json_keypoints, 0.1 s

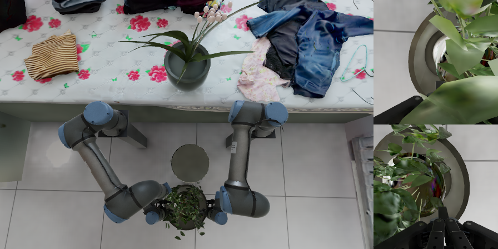R -545 -135 -504, 1 27 -96, 0 -96 -27, 0. L -546 134 -504, 0 -26 -97, 0 -97 26, 1. Camera -276 8 1126, 24 -1 -97, 0 -100 1
{"right": {"points": [-545.8, -167.5, -388.7, -545.1, -125.8, -501.6, -545.1, -145.1, -507.0]}, "left": {"points": [-546.0, 165.0, -388.3, -545.9, 123.7, -501.4, -546.0, 143.6, -506.8]}}

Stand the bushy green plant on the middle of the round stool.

{"right": {"points": [-545.2, -168.2, -406.3, -544.3, -126.7, -519.3, -544.3, -146.0, -524.6]}, "left": {"points": [-545.1, 164.9, -405.2, -544.8, 124.1, -518.6, -544.8, 143.5, -523.7]}}
